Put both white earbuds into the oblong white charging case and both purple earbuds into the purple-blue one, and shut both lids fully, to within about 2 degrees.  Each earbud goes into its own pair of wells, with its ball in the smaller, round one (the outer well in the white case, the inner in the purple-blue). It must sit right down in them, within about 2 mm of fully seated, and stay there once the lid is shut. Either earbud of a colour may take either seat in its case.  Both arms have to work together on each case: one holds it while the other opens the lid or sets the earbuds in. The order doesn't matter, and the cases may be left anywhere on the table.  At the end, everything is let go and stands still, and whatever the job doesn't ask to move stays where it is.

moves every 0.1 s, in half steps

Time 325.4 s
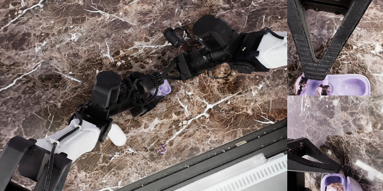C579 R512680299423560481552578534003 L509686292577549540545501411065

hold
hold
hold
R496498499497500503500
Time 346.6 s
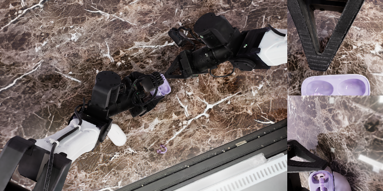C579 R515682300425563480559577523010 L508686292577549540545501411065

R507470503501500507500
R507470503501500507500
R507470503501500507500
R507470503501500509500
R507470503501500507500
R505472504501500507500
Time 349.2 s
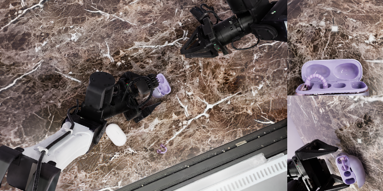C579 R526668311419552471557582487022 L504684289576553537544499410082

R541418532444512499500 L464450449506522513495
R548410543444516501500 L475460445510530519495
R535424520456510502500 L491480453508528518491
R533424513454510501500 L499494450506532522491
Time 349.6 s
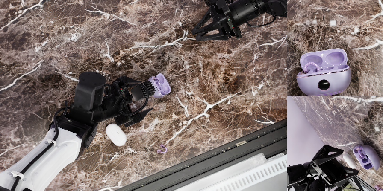C579 R532659321416544469553577464022 L499680284575558532536506407073

R535424514451510500500 L504492452507536525491
R527432513459508501500 L505480465510532519491
R533424526456510502500 L512470466514536519491
R537426526452512502500 L512472460517540522491
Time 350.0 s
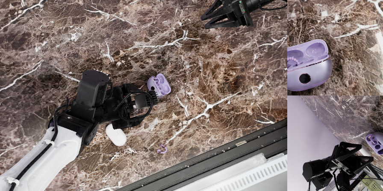C579 R536651326413538468550570449022 L499680279572565523522511403060

R531436514457508500500 L510478463512534520491
R532434522452510500500 L509480461514534523491
R536436523446510500500 L507480462516536526491
R528448516452508500500 L504480467513530522492
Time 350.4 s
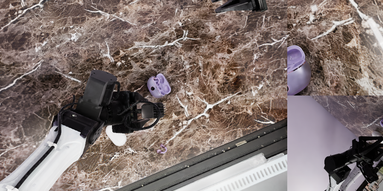C579 R541641332410532469544562435022 L501680274568572515504516401048

R532448522449510499500 L504478467514532525495
R536450523442512499500 L501480464515534527500
R527456517449508499500 L500480468513530522500
R532448523448510501500 L501480464514534525500
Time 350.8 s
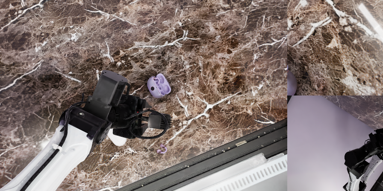C579 R545635339408526471539550423022 L501679270561579509487520403045

R534446522444512501500 L500480461515536527500
R530448521446510500500 L502478458517542533500
R526454517452510500500 L501476453518544535500
R512472507468504500500 L499476454517546537500
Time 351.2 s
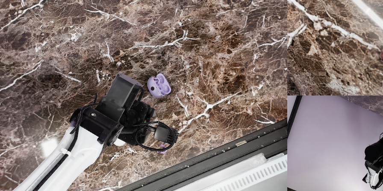C579 R550628345406521474533538414022 L503678266551586503466523409045

R503488499480500501500 L494478455517546539500
R499492497487498501500 L493480454517546539500
R498494495488498502500 L491482453516544541500
R499492493488498502500 L489486452516544541500
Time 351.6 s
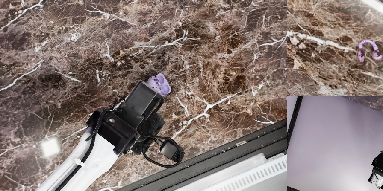C579 R550628345406521473533536413022 L505676260536593501443523421045

R499492493490498503500 L488486454516544541500
R499492493490498503500 L489486457514544540500
R499492493490498503500 L491488458513542538500
R499492493490498503500 L489492468510530530500
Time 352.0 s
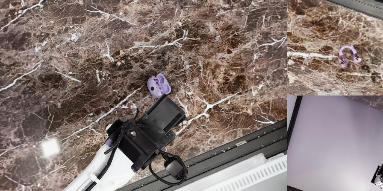C579 R550627345406520473533535412022 L507673255522597503425519437045

R498494495491498501500 L488498471506526528500
R500498496 L486502475505522526500
L492500477504522523500
L494502478503520520500
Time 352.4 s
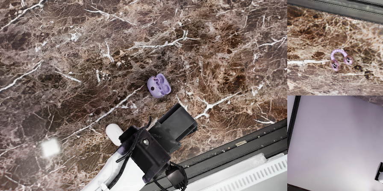C579 R550627344406519472533531411022 L507673252514599505417515446045

L493502480503518520500
L493502480503516519500
L496502483501512513500
L499502487498508506500
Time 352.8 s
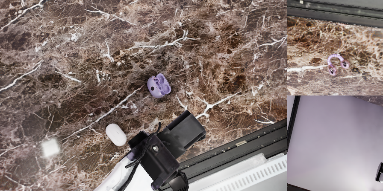C579 R550627344406519472533531411022 L508672250510599506413512451045

L497500492496504505500
L496502494496502505500
L496502494
L495502491496502505500
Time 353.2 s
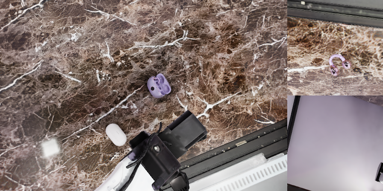C579 R550627344406519472533532411022 L509672250510599506413512452045

L493502491496502505500
L493502491496502505500
L495502491
L496502494
L498502495
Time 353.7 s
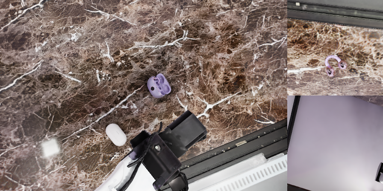C579 R550627344406519472533532411022 L508673250508600505413510452045

hold
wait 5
L501502503500492500500
L501506503500484500500
L503512503499468502500
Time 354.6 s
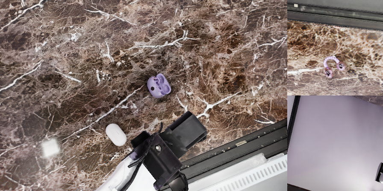C579 R550627344406519472533532411022 L508673249508600504413509451045

L505518504497452501500
L507522503497440501500
L509524506499434502500
L512524509502434501500
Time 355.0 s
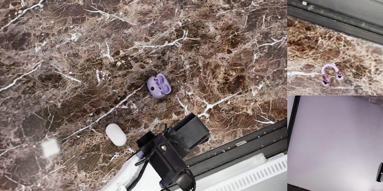C579 R550627344406519472533532411022 L508676248505600503426506433045

L512526509502434501500
L514536514503448499500
L513540516505462498500
L510536517506476496500
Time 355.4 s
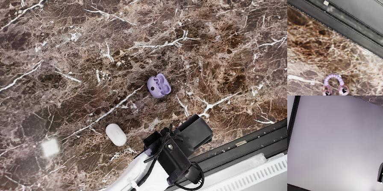C579 R550627344406519472533532411022 L510680248504600503442505419045

L506534513505484498500
L498534506504490500500
L494534504504492501500
L492536503501494503500
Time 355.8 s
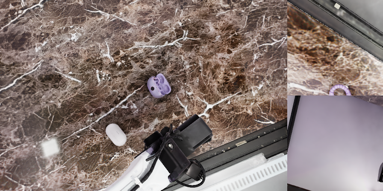C579 R550627344406519472533532411022 L511684249505600504444507418045

L492530503501494503500
L494528504501494503500
L490526503501494503500
L489522500500494504500
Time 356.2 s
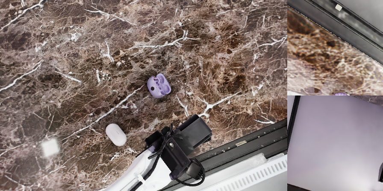C579 R550627344406519472533532411022 L512686249505600504444506418045

L484520498500494504500
L486516499500494504500
L486514499500494504500
L489512500501494503500
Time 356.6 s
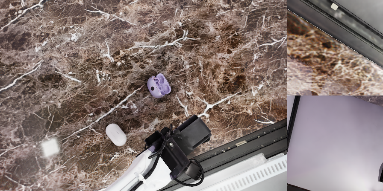C579 R550627344406519472533532411022 L511687249504600504444505417045

L489512500501494503500
L489512500501494503495
L489512500501494503495
L489510500501494503491
L492506503501496503491
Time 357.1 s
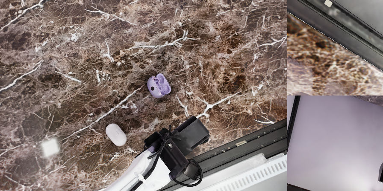C579 R550627344406519472533532411022 L510688248503600504445505417036

L496502505502496501491
L499500504502498501491
L499500502502498501491
L497500501500500500491
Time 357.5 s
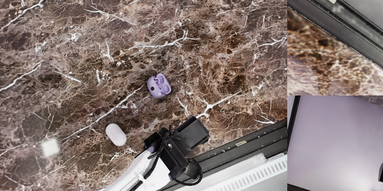C579 R550627344406519472533532411022 L510688249503600505446505416027

L498500499500500500491
L500500500500500500495
L498500499500500500495
L498500499500500500495
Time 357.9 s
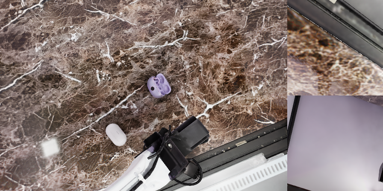C579 R550627344406519472533532411022 L510688249503600505446506416027

L500500500500500500506
hold
hold
R488514502500500496500 L495492496499500502500
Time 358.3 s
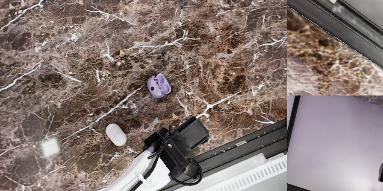C579 R550627344406519472533531411022 L510688249503600505446506416027

R480526503498500488500 L491482494497500503500
R459544494492494482500 L496464505504498501500
R439554484486488477500 L500444517509496499500
R436552481486486477500 L508430544524492494500
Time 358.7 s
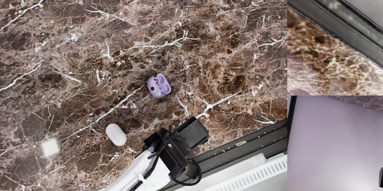C579 R545634343409525467538524411022 L509688249501600505447504416027

R446536489490490481500 L519416572538490487500
R468508498498496488500 L525420572537492483500
R484492502 L530418585545490479500
R490486504502498501500 L534420598550486477500
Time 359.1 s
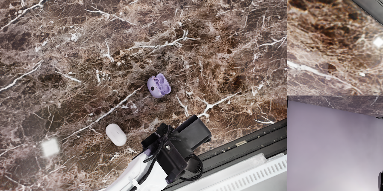C579 R541639342411529464542517411022 L510683255503598518449517416027

R490484503 L530428587542486480500
R490484503 L530422596548486478500
R491486501 L530416603552484478500
R492488499 L529420589546486477500
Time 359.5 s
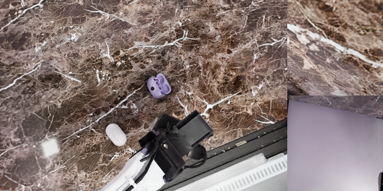C579 R540637343411529464542518411022 L512680265505594534454533418027

R494492498 L530414598551486475500
R497496497 L530410603553484474500
L525416588548486478500
L523414593550486477500
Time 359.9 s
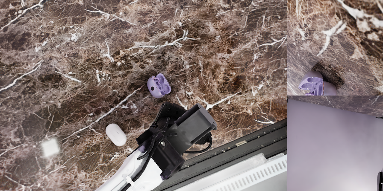C579 R539637342412529463543518412022 L515675275509586551460550423027

L522412597555484477500
L518420585547488480500
L516420590551486481500
L517418597553486480500
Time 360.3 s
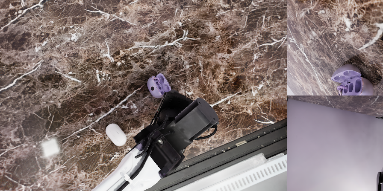C579 R539637342412529463543518412022 L517669284512574566469566431027

L515430581545488484500
L514432590549486485500
L514438594551484486500
L512450578543488489500
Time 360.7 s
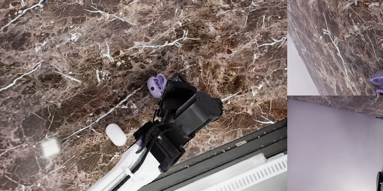C579 R539637342412529463543518412022 L519663294512560579476579443027

L513442587546486486500
L514426594552484482500
L513430581545486484500
L514422590550484483500
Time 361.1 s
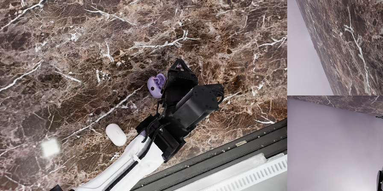C579 R539637342412529463543518412022 L520663303509548587481587455027

L517406597556484479500
L518402585551486480500
L514400590554484478500
L511398591556482477500
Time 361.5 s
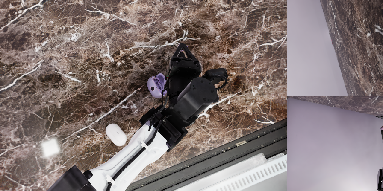C579 R539637342412528463543518412022 L522659313507532595486594469027

L512404578549486479500
L510404582552484478500
L504404575551484480500
L509402570549486479500
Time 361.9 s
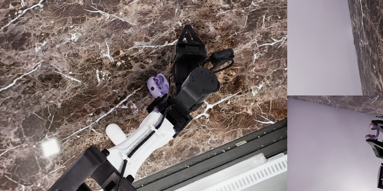C579 R539637342412528463543518412022 L525654323503514599493599486027

L503406562547488480500
L499412551543490483500
L500412548542490482500
L499418540538492485500
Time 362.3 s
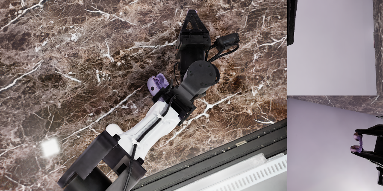C579 R539637342412528463543518412022 L527650331501499600498600501027

L496424533534492486500
L495432524527494487500
L494436521524494488500
L493442523522494489500
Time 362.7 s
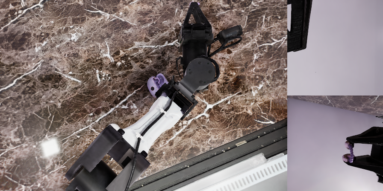C579 R539637342412528463543518412022 L528647334499492600500600508027

L494446526522494489500
L492452525521494491500
L491458518516496491500
L490460513514496493500
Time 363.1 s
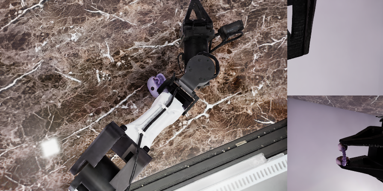C579 R539637342412528463543518412022 L528646336498489599501599511027

L492458510512496492500
L493456508512496492500
L493456508512496492500
L493460508511498494500
